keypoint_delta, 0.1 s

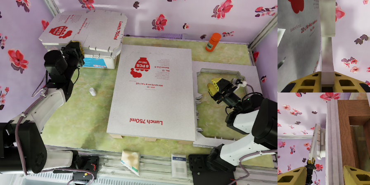R 328 659 348, -63 0 78, 2 100 2, 42. L -272 549 485, 13 13 98, -3 -99 14, 8. Camera 803, -1 91 41, 100 2 0

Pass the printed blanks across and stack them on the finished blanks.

R502509496506511508502502501 L497487507497472499496456507
